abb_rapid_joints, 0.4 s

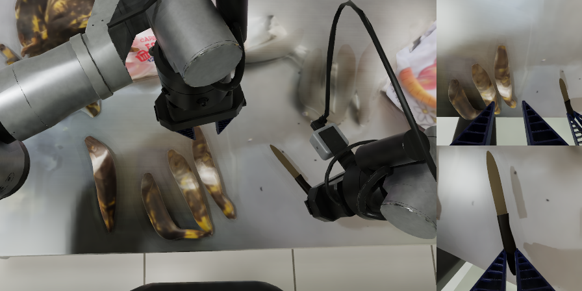R joints -35 -93 20 -133 -97 78 -62, 277 -256 52, 13 20 -97, 43 -89 -12, 13. L joints -107 28 -66 -64 106 93 13, 373 -64 119, -9 -15 -98, 21 -97 13, 36. Camera 154 9 856, 25 -12 -96, -3 -99 11
T_ROB_R: MoveAbsJ [-35.2,-93.2,20.3,-133.4,-96.7,78.1,-62.1], vmax, fine, tool0;
T_ROB_R: g_MoveTo 12.6;
T_ROB_L: MoveAbsJ [-107.3,27.8,-66.4,-64.4,106.4,93.5,13.3], vmax, fine, tool0;
T_ROB_L: g_MoveTo 36.5;

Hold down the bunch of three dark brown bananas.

T_ROB_R: MoveAbsJ [-40.6,-92.5,23.7,-134.4,-90.3,79.5,-63.4], vmax, fine, tool0;
T_ROB_R: g_MoveTo 0.0;
T_ROB_L: g_MoveTo 37.1;
